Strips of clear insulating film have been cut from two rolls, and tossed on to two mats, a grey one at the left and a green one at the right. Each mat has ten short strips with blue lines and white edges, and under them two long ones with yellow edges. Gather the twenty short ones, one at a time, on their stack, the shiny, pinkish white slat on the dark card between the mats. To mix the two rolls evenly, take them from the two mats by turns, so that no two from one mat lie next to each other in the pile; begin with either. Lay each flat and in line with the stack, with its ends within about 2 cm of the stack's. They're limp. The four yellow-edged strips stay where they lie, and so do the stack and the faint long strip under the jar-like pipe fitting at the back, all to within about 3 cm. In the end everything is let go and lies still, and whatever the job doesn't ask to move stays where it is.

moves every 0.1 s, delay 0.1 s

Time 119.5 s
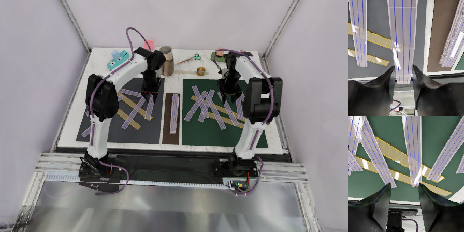C561 R571702381501600501598499519044 L477698375501600497599499484027

R512514495496492501500 L533493482502490503504
R504514494496494501500 L517494494502491503500
R502514494496496500500 L505497499501493504490
R502514494496498501500 L498498502500495504490
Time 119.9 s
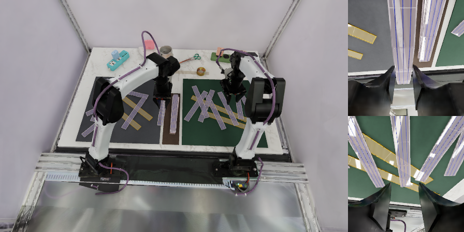C561 R574702382501600502597499525044 L487697370502600498599498490027

R501514493496499501500 L496498504501497504504
R501512494496499501500 L496497504501498504500
R501509496497500500500 L495496504501499504490
R500506499 L495496504501499504490
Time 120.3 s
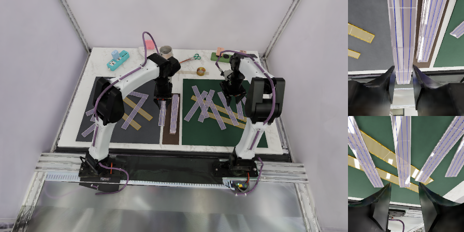C561 R574704380501600500596499527044 L487697370502600498600498492027

R499506499 L495497503501499504504
R499505499 L494499501500499504500
R500504499 L494500500500499503490
R500502499 L496501500
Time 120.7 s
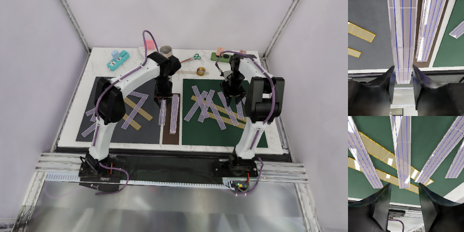C561 R574706380501600499596500527044 L487696370500600498600500493027

L497500501501500501504
hold
L499500501500500500490
hold
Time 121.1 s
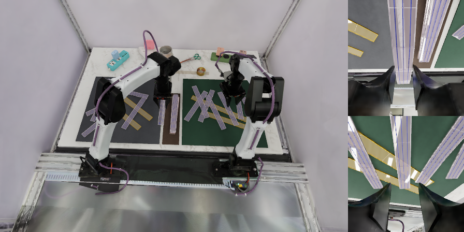C561 R574706380501600499596500527044 L486696370499600499600501493027

L500500500500500500504
R500503499 L504500500
R499507499 L508500500
R499515500 L521501501500500500490
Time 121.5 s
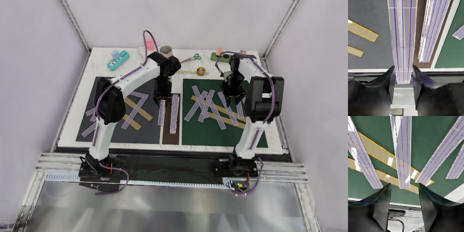C561 R574707380501600498596500527044 L486696370499600499600501493027

R498521501 L532503501
R498524503 L538508500500500500504
R498525503501499500500 L537513496
R498519505 L525518494498500501490
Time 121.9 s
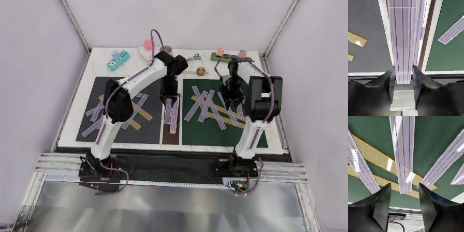C561 R574713378501600496596500527044 L497698372500600500600500492027

R498514506 L516520496
R498510506 L508523497499499500504
R498508505 L505526500
R499507504 L504530499
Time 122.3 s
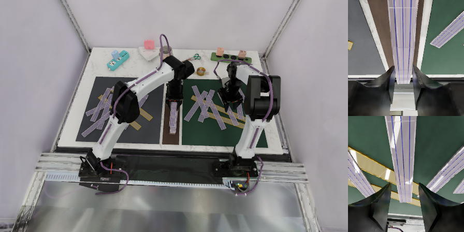C561 R574717379501600498596500527044 L499704370497600497600503492027

R499506503 L506527501501500498490
R499505502 L508519503502500497490
R498505501 L508514504503500496504
R498504501 L507510502502500497500
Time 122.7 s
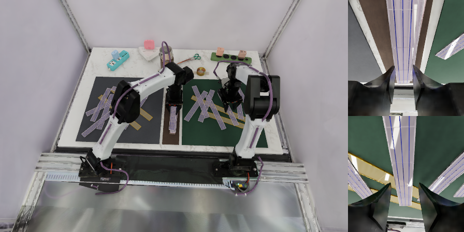C561 R574718379501600498596500527044 L499711370497600497600503493027

R498504502 L505508501501500498490
R499503502 L505503501
R499503501 L504503500501500498504
R499502501 L504502500
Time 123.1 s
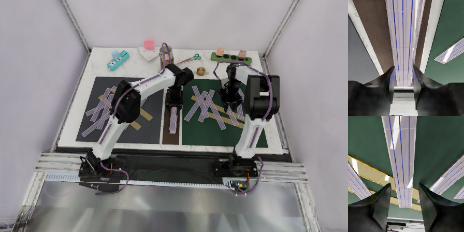C561 R574719379500600498596500527044 L500712370497600497600503493027

R498501501 L504503500501500498490
L503502499
L503502499501500499504
L502501498
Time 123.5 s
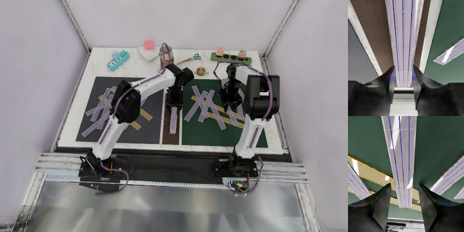C561 R574719379500600498596500527044 L500713371497600498600503493027

L502499499
L501498500501500499490
L501498500
L501498500500500499504
